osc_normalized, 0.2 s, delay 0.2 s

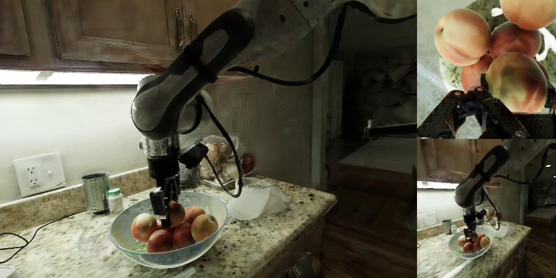R 689 17 96, -3 -1 -100, -37 93 0, 58. Camera 319 400 380, 52 -84 -17, -85 -52 -7

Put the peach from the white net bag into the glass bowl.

[-0.003, -0.001, 0.002, 0.000, 0.000, 0.000, -0.31]
